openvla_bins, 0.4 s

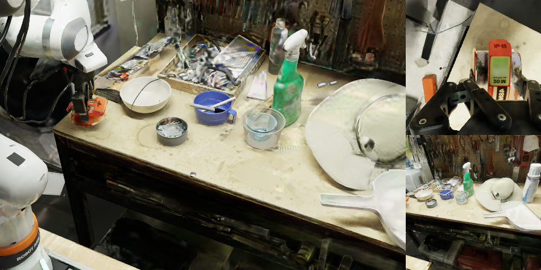R -312 -64 1470, 0 78 63, 5 -63 78, 56. Camera 939, 0 -77 -64

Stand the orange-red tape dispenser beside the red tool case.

128 134 133 128 128 128 46
